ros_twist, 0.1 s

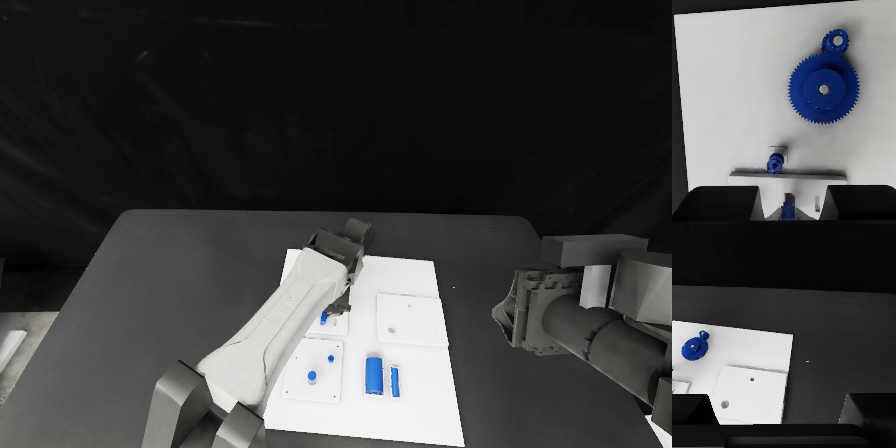R 334 -248 234, 75 2 -66, 3 -100 0, 31. L 417 22 46, 24 8 -97, -13 -99 -11, 9. Camera 187 33 632, 63 -6 -77, -5 -100 4

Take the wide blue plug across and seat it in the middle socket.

right_twist: {linear: {x: 0.000, y: 0.000, z: 0.000}, angular: {x: 0.00, y: 0.00, z: 0.00}}
right_gripper: {position: 0.030}
left_twist: {linear: {x: 0.006, y: 0.002, z: -0.038}, angular: {x: 0.00, y: 0.00, z: 0.00}}
left_gripper: {position: 0.000}
